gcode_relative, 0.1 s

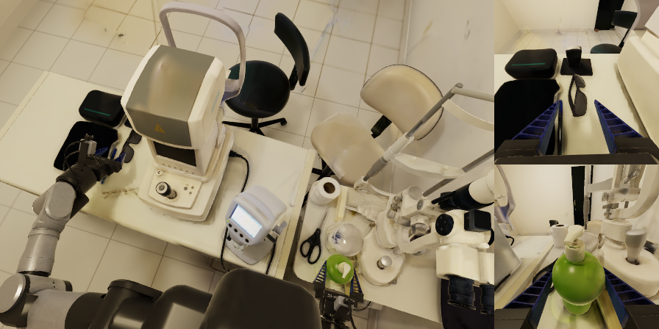R 252 -259 70, 100 4 -9, 4 -100 0, 84. L 413 593 80, 85 0 -53, 0 -100 0, 71. Camera 139 11 1028, 35 10 -93, 28 -96 0

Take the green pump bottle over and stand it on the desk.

T1 G91 G1 X-0.2 Y-0.1 Z5.7 A0.0 B0.2 C-0.1 S44.0
T2 G91 G1 X-0.5 Y0.1 Z8.7 A0.0 B0.0 C0.0 S70.8
